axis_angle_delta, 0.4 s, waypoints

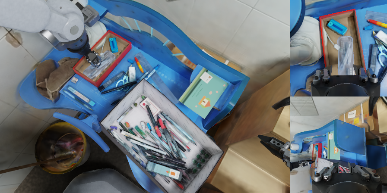R 505 -233 255, 23 70 -68, -4 -69 -72, 26. L 498 335 70, 14 7 -99, -12 -99 -9, 56. Camera 289 -29 780, 27 17 -95, 56 -83 1

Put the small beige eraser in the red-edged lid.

right position: 0.0 0.0 0.0; rotation: 0.91 0.33 -0.25 0.1; gripper: 2.6
left position: -6.2 1.7 1.2; rotation: 0.52 -0.80 0.29 7.4; gripper: 3.2
